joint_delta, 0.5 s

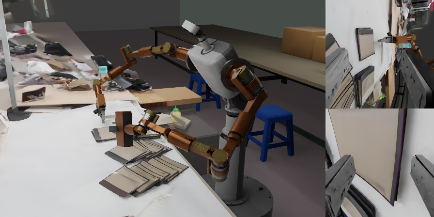R joints -30 18 46 -80 128 61 -1, 728 -422 59, 1 71 -71, -2 -71 -71, 40. L joints 6 48 -44 -92 -105 37 -38, 770 143 239, 19 -93 -30, -7 -32 94, 36. Base. Head -8 57. Camera 1059 1574 862, -33 -88 -34, -94 35 0

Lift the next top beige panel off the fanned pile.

R508477502487506510511506 L500500500500500500500499 E500500
